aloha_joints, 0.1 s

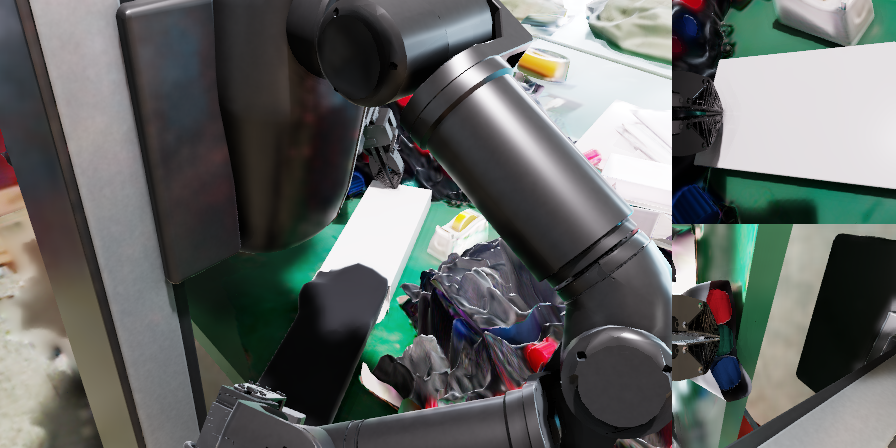R joints -5 -59 129 -114 161 29 72, -72 -126 38, 54 41 -74, -45 88 16, 0. L joints -39 52 -63 -105 -50 -6 -60, 455 152 53, 33 -18 -93, -43 85 -32, 0. Camera -402 -561 716, 57 59 -57, 72 -70 0
[-0.686, 0.900, -1.103, -1.833, -0.867, -0.108, -1.040, 0.00, -0.079, -1.030, 2.244, -1.995, 2.817, 0.509, 1.253, 0.00]

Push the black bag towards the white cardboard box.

[-0.686, 0.897, -1.107, -1.828, -0.860, -0.119, -1.044, 0.00, -0.096, -1.032, 2.230, -2.003, 2.829, 0.532, 1.244, 0.00]
